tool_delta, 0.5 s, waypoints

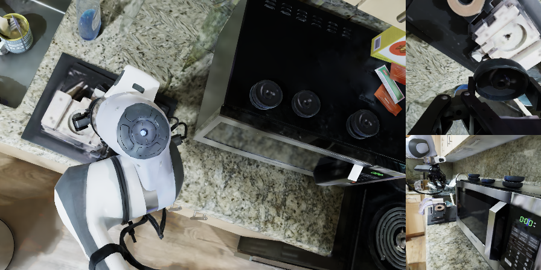R -21 779 227, -17 92 35, -92 -2 -39, 61. Camera 1006, 24 95 22, 97 -24 0

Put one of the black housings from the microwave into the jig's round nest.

R505541593497501486460
